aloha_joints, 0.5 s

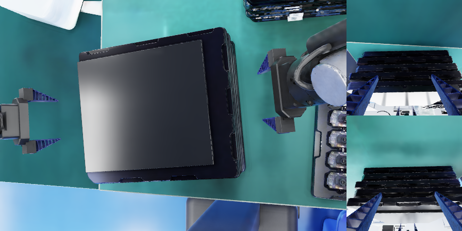R joints -41 -49 17 -92 -84 93 25, 373 -161 150, -5 45 -89, -99 -11 0, 103. L joints -11 80 -7 -82 109 82 0, 315 392 150, 4 -44 -90, 99 10 0, 103. Camera 309 -203 924, 2 31 -95, 1 -95 -31
[-0.197, 1.392, -0.124, -1.439, 1.906, 1.434, 0.005, 1.00, -0.716, -0.848, 0.303, -1.600, -1.463, 1.622, 0.434, 1.00]

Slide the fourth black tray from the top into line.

done
